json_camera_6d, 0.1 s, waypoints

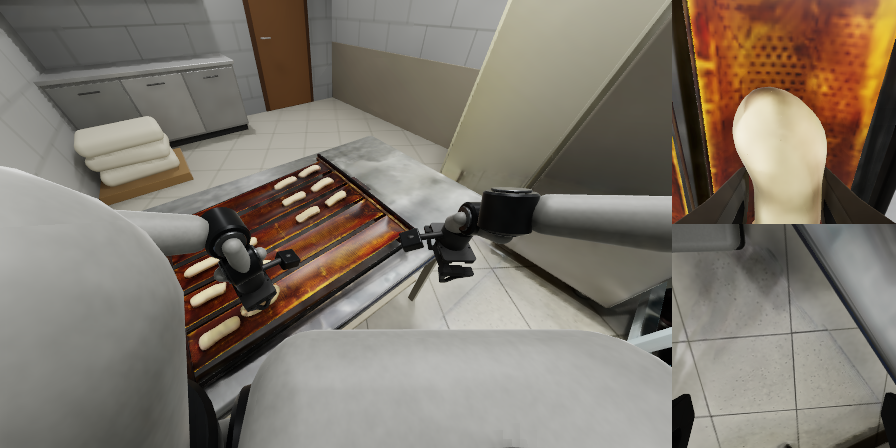R 250 95 527, 2 67 74, 1 -74 67, 89. L -177 180 510, 0 70 72, 62 56 -54, 33. Base. Camera 568, 0 -69 -72
{"right": {"position": [0.250, 0.095, 0.527], "rotation": [-1.000, 0.004, 0.021, 0.011, -0.742, 0.670], "gripper": 0.089}, "left": {"position": [-0.177, 0.180, 0.510], "rotation": [0.783, -0.444, 0.436, 0.623, 0.563, -0.543], "gripper": 0.033}, "base": [0.000, 0.000, 0.000]}

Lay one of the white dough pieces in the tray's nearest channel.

{"right": {"position": [0.250, 0.095, 0.527], "rotation": [-1.000, 0.004, 0.019, 0.010, -0.742, 0.670], "gripper": 0.089}, "left": {"position": [-0.173, 0.184, 0.517], "rotation": [0.781, -0.461, 0.421, 0.624, 0.565, -0.540], "gripper": 0.032}, "base": [0.000, 0.000, 0.000]}
